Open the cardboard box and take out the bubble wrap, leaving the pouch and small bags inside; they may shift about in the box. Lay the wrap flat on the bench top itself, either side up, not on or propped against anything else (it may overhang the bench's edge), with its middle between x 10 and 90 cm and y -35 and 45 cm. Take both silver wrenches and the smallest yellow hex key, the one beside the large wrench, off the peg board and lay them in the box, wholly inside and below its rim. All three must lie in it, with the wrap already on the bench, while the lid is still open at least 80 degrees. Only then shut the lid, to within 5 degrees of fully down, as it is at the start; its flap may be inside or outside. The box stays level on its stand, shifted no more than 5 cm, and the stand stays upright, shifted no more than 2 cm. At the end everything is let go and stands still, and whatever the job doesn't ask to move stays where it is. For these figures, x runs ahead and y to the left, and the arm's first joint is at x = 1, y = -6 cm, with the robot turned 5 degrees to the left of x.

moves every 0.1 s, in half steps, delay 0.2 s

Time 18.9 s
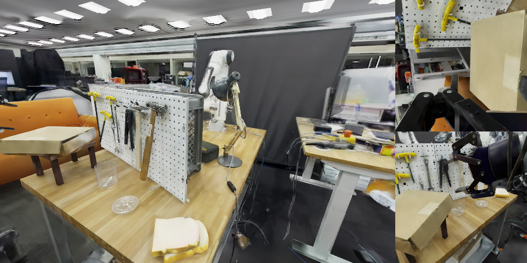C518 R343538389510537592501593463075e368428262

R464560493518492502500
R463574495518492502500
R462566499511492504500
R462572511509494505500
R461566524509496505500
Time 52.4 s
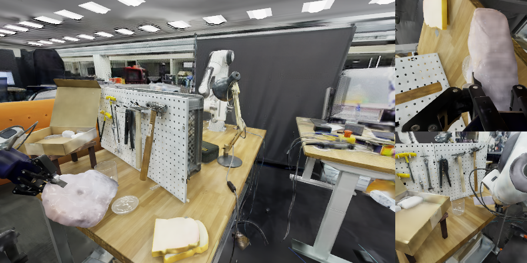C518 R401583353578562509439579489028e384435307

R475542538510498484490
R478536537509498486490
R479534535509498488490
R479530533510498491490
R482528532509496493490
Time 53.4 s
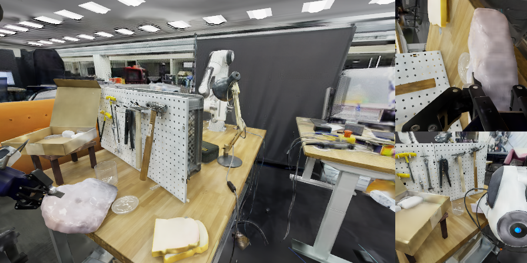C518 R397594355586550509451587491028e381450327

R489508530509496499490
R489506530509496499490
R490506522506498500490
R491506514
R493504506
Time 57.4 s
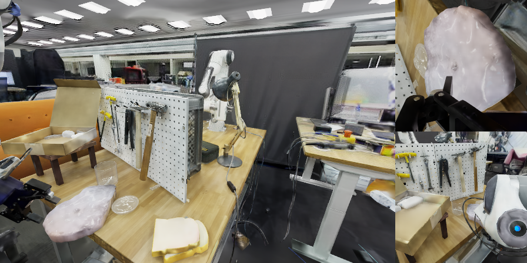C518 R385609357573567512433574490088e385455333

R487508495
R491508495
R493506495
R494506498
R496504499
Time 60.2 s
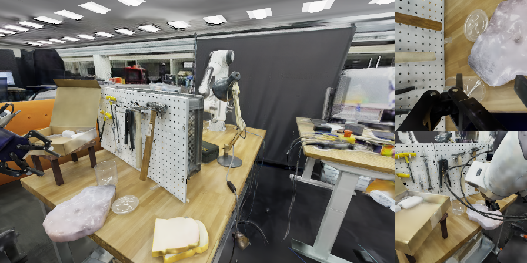C518 R385570370570566526454571446065e379430295

R535408538474450484495
R529424549474452478493
R523438560473454475500
R515460576473458469495
R510474593475460465500
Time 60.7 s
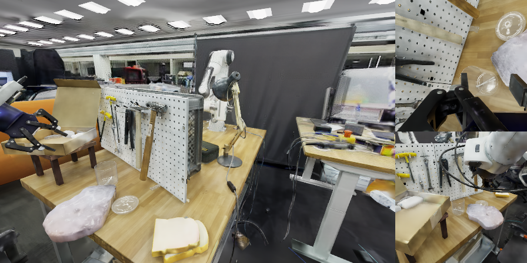C518 R389553378567564537480563425053e376426278

R509488574481472472500
R504502581481474472500
R503504591479472469500
R501504577484478475500
R499506585483478472495
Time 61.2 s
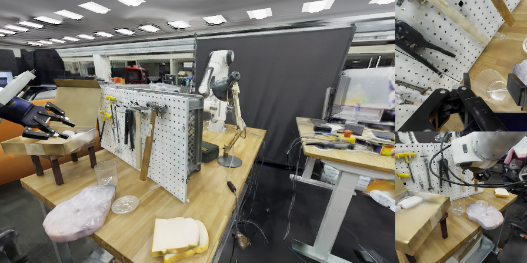C518 R390548390570556543507555417049e378427284

R500504594482474468495
R499504578484478473500
R497506584483476470500
R494502592482474468500
R495502577486478474500
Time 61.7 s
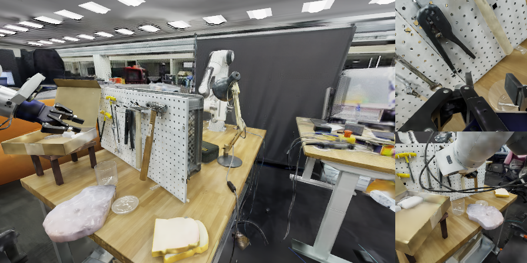C518 R390547405574547549529543415044e382431298

R495502583485476471500
R496502592483474466500
R498502576484478473500
R497504582483478470494
R499502585484476468494
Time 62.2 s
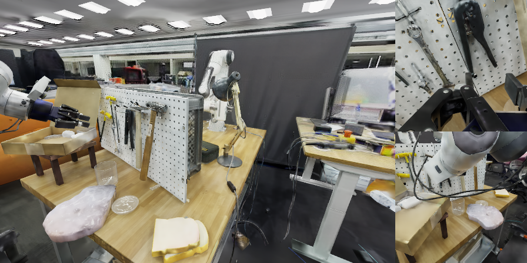C518 R389546418574538556547529417044e384435309

R499502577487480472500
R499504572488482474500
R499504566487482476500
R497502561489484479500
R500502553490486481500
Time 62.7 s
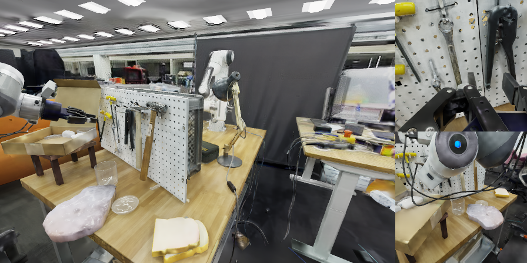C518 R388545429573532561559516421038e385440316

R500502545493488485500
R501502532494490487500
R502502529495490490500
R500502528496492488500
R502500530496490488500
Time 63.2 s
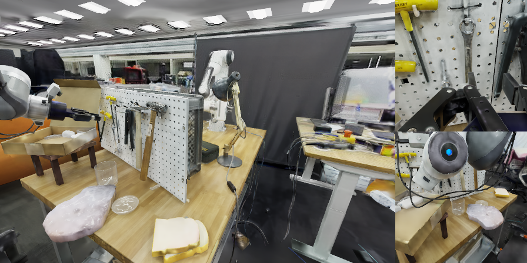C518 R388545436571529564565507424038e386442320

R501502532496490488500
R502502530495492490500
R502504524496494492500
R502504518496494494500
R501504513498496495500
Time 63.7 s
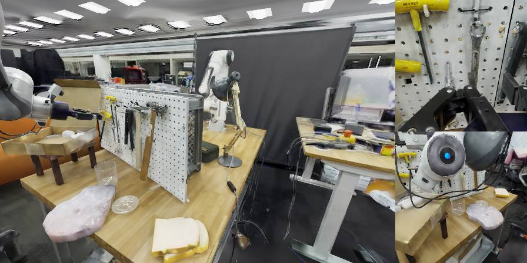C518 R388545439570527566568502427038e386444321

R502504511498496495500
R502504511500496496500
R503504510
R502504507
R501502503
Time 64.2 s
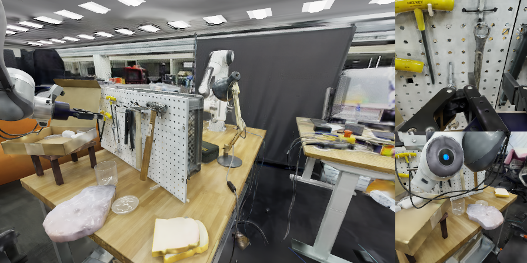C518 R388545440570526567569500428038e386444322

R501498503
hold
hold
hold
hold
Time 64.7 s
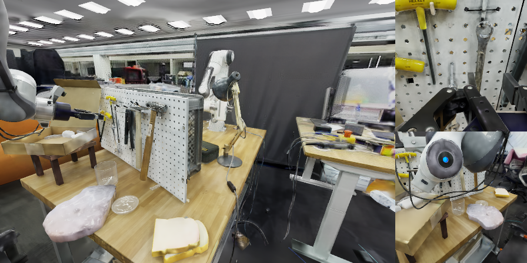C518 R388545441570526567569500428038e386445323

hold
R512504509
R524508522
R541516539500502500500
R548522548497504501500
R547528551
R530526541
R521524535
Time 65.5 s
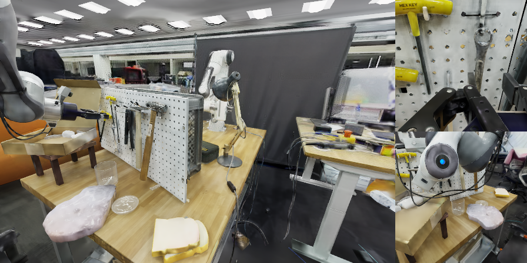C518 R395546446572524566568499426038e388447325

R516520532
R515518529
R516516525
R510514519
R508514518
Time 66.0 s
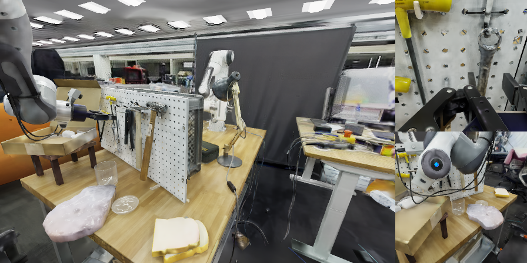C518 R399548451572524565567499426038e389450328

R508514518
R510514519
R512516519
R509514516
R504514512
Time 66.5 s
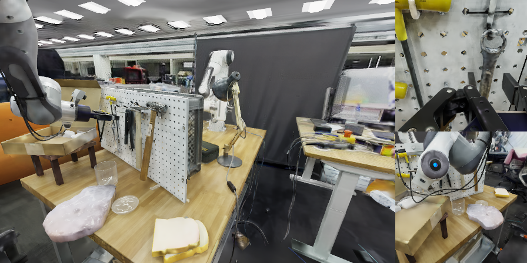C518 R401549453572524565567499426038e390452330

R499512508
R497510508
R498508506
R498508506498498506462
R499508504499498504462
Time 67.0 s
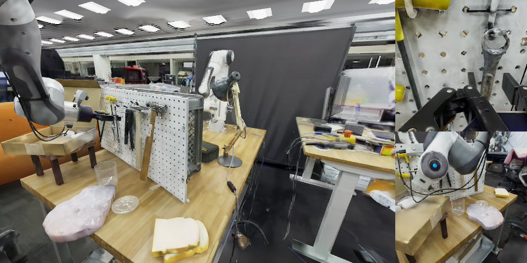C518 R402549454572524565567499426038e391453330

R501506503499500502465
R500504500499500502474
R500502500500500500483
R500502500500500500486
R498502499500500500486
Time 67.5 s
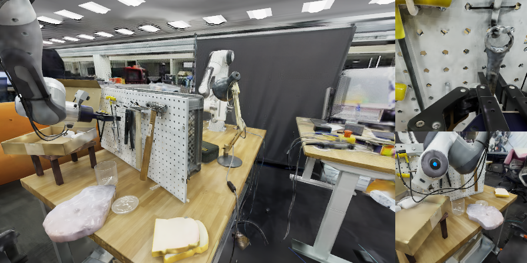C518 R402550455571526566568500427014e391453330

R498502499500500500486
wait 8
R499498497497500501490
R499494497
R500492496493500502490
R498488495492500504490
R498486493490500503490
R496482492490502503490
R496478488488502504490
R493476485488502504490
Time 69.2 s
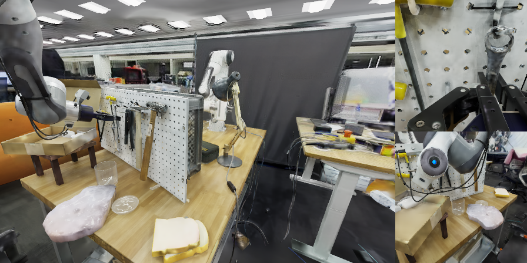C518 R402550455571528565568498427014e391452330

R492472480486500503490
R491468478486500503490
R491464473486500503490
R488460470488502504490
R485458465489502502490
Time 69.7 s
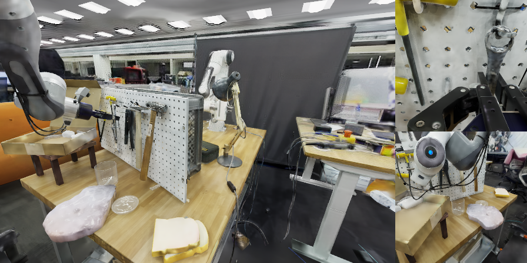C518 R400550454570535563568493427014e391451328

R483454460489500502490
R479452458491500501490
R481448459494500500490
R482446461
R486446463501500498490
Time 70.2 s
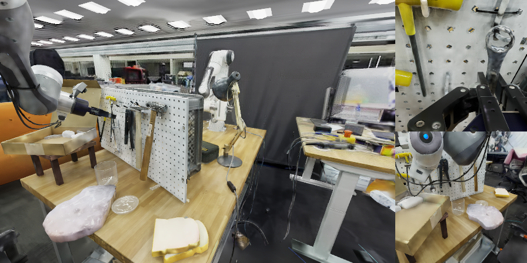C518 R397547451569540560568490428014e391447325

R495442468505502498490
R500440470508502496490
R504434472508504496490
R506428472508504496490
R505418474507504498490
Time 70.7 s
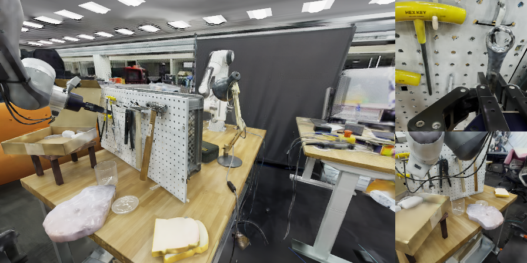C518 R394541449569539562569491429014e389444322

R504410472505504498490
R504428472
R506448472
R507464475
R509476476
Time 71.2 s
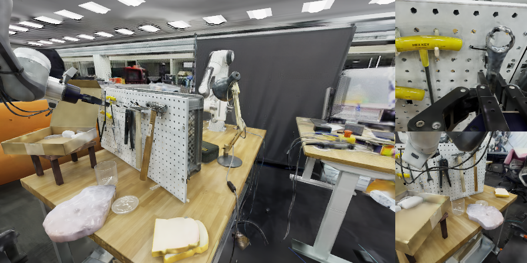C518 R393531449569536563569493428014e388441317

R509480476
R508480479
R506484485
R503490492
R501496496
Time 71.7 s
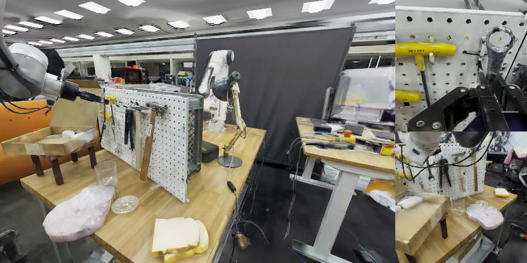C518 R394528446570536562568492427014e388439315

hold
R499504504
R499504504
R498504506
R498504506
R498504506
R498504506
R500504504
R500504504
R496506500497504508490
R491506497495506513490
R482508491489512524490
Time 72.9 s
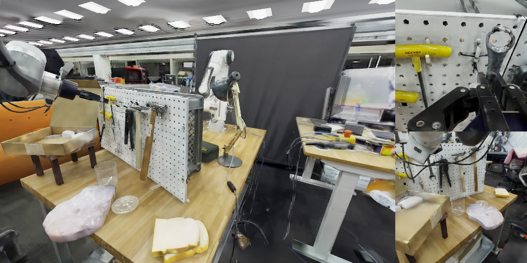C518 R394528445570536561568492427014e387438313

R478508485484516531490
R473506481482518536490
R472504479482518538490
R471504474481520540490
R472504473479520539490
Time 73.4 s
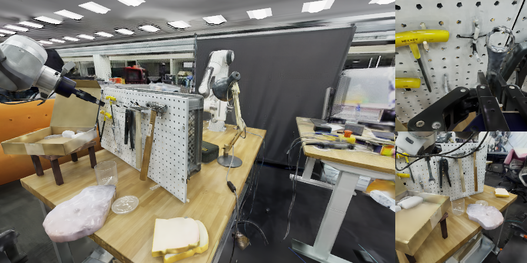C518 R390532442566556549561498421014e388438313

R472506473479520539490
R472506473479520539490
R470508472480520542490
R470510472478520541490
R470510472478520541490
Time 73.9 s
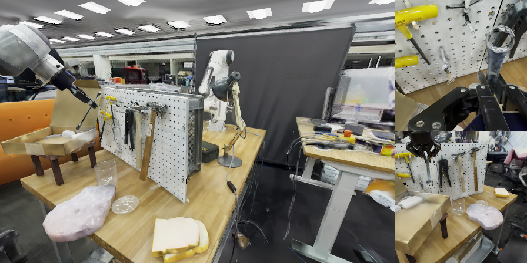C518 R383534436553579531549502413014e390437312

R470512472478520541490
R465518472479524539490
R461524473480526537490
R451532478482532536490
R443536481487534536490
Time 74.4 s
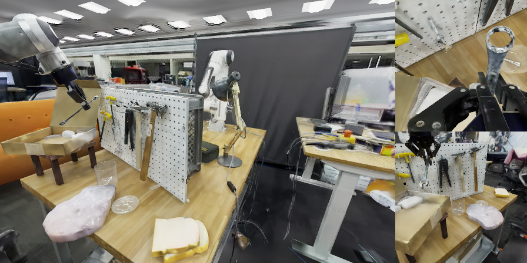C518 R377536431532594516535504407014e392438312

R435540485490540533490
R432542488493544531490
R429544491495546530490
R427546495497548531490
R427546496497548531490
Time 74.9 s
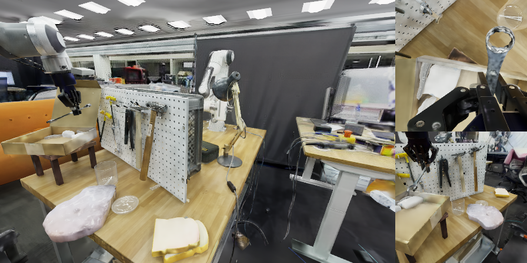C518 R366542429512599506513504401014e394440316

R427546495498548529490
R426548492498548529490
R427550490498548529490
R431562485497546526490
R435574485497544525490
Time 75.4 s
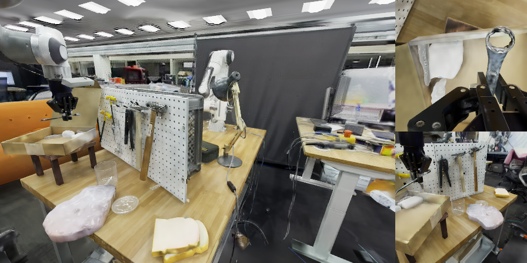C518 R352550430492600506483504401014e396443320

R455560483496530516490
R471570485497520509490
R483572487497512503490
R490572488496508500490
R493572489496506499490
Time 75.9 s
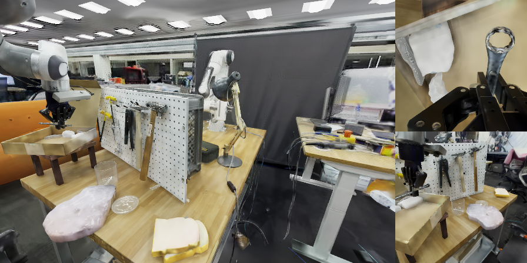C518 R344560429481598508466501406014e397447324

R497564490497504497490
R499556491498504495490
R501546492498502493490
R501536492498502493490
R501530492500502494490
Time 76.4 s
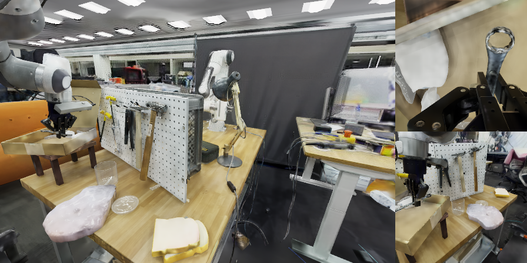C518 R344570429479598507465499406014e398451328

R501530492500502494490
R501532492498502493490
R502534490498502493490
R500532489498502493490
R499526491498502493490
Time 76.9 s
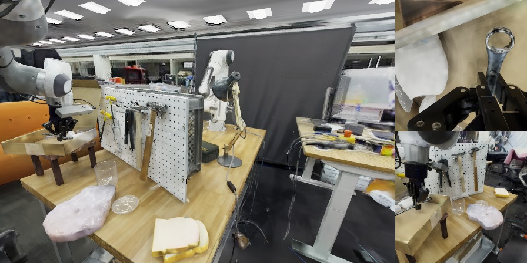C518 R344573429479598507465499406014e398452329

R501520492498502493490
R501516492499502491515
R501514492501502492515
R501514492500502494515
R502514490498502493508
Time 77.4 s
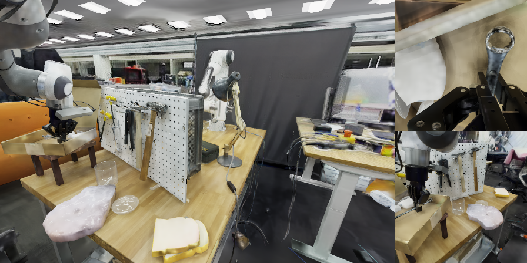C518 R344575429479598507465499406018e398453330

R503514491498502493500
R503510491
R503506492
R502502494
R503498497
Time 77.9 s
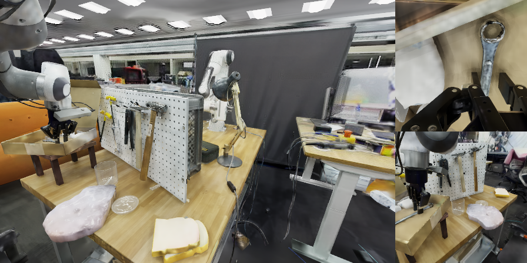C518 R343577428482598507464500407030e397453330

R503498497
R503496499
R503496499
R503496499
R503496499
R501498496
R501498496
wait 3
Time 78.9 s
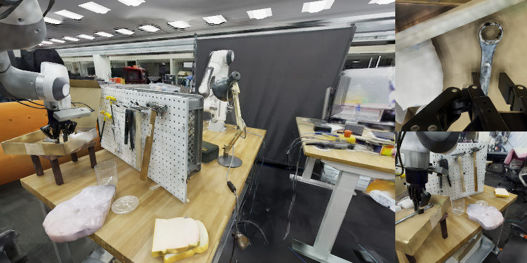C518 R344577428483598507464500407030e397453330

hold
R500480500
R500458500
R500416500500498500500
R499382497499496497500
R508380503501488485500
R516390510505480474500
R519420518506472466500
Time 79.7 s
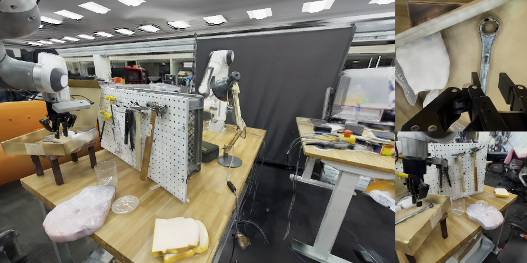C518 R345564429486599509464503407030e395448325

R521444525508468460500
R523460530509466459500
R525468535510466457500
R527466536510468457500
R527464538510468457500
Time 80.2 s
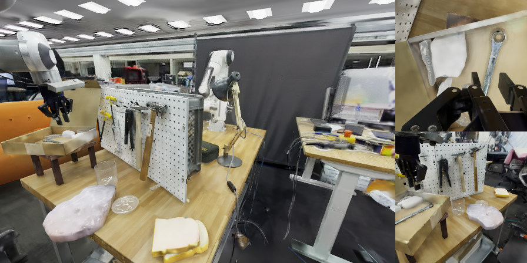C518 R350551431509598515483516403030e390443320

R525462537510468457500
R525460537510468457500
R525462535510468457500
R525462535508468456500
R525468535508468456500
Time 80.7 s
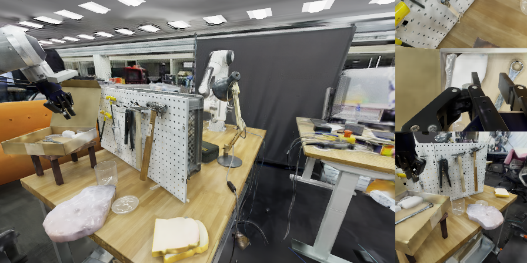C518 R356545437530592526505526403030e385442319

R524472534508468454500
R524480534508468454500
R522486532508468454500
R524494528506468455500
R523498525506470455500
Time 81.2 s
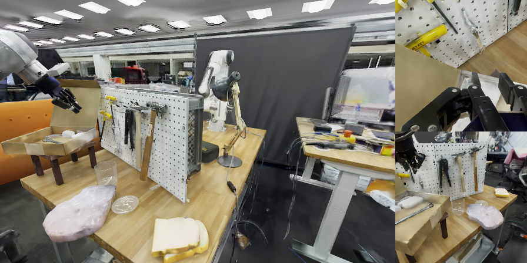C518 R362539443548577541531529409030e382442318

R523500525508470456500
R520500527508470454500
R520502527510472455500
R518504526510472457500
R516506527511474459500
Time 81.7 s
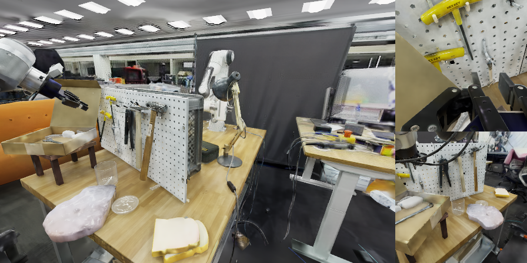C518 R368536448559558557556522420030e380442319

R514508526510476461500
R508510520507482470500
R504512518505484474500
R500510517506486477500
R502510518506486477500
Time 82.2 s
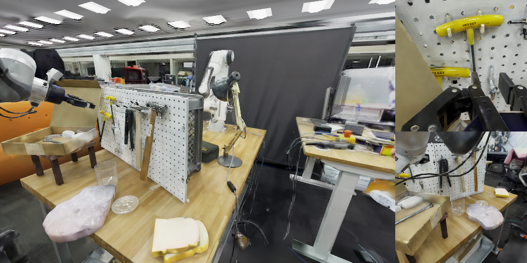C518 R373535452560538570573510432030e379443319

R498514516505488481500
R498514516505488481500
R498514516505488481500
R495514513505492487500
R492516510503496492500
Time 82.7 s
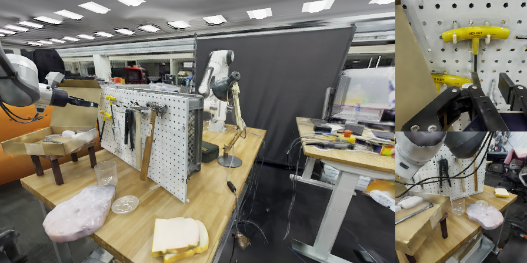C518 R375534455558527577579502439030e379443320

R489516507
R489514507
R489516507
R489516507
R489514507
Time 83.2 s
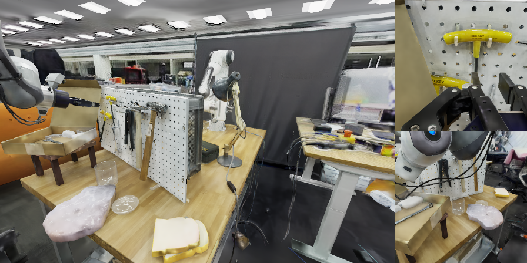C518 R376534455558525578580500441030e378444320

R493510508
R497504509
R499500508
R500498506
hold
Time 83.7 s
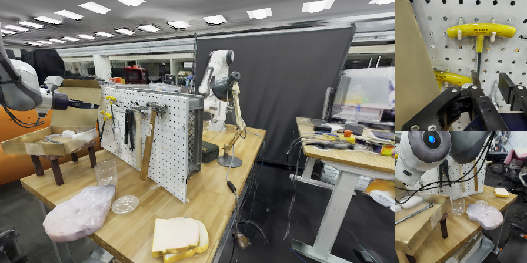C518 R375536455558524578581500441030e377445321

hold
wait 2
R510506512
R520510527
R534518547
R539524557
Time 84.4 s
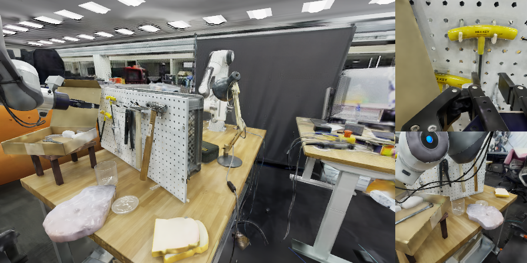C518 R375535457558523578580500440030e378446323

R538526559
R528522545
R522520540
R517516534
R514514533
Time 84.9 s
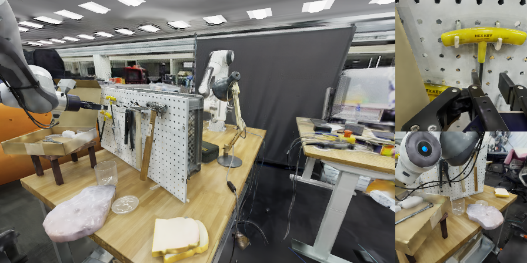C518 R382538464559522578580500440030e379450327

R515512529
R511510523
R509510521
R509508521
R509510521495498502500
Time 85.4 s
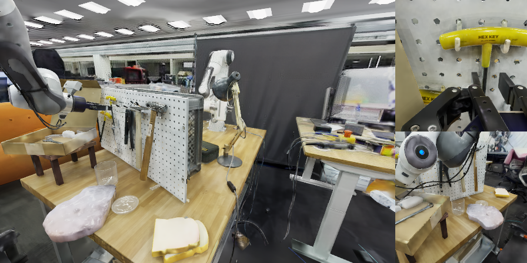C518 R384540469559522578580501439030e380453330

R511510521495498502500
R511510517494498500500
R508508514494498500500
R504506508494496500500
R502506505495496502500
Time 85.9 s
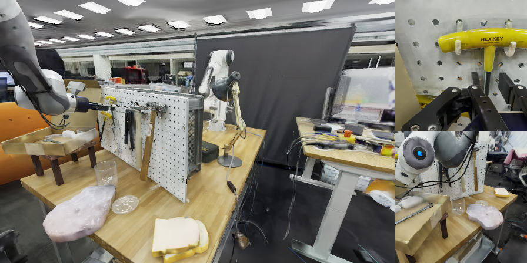C518 R386540471559522577579501439030e380455332

R500504504495496502500
R503504503496496500471
R503502503496498500471
R502502501496498500474
R502500501498500499483
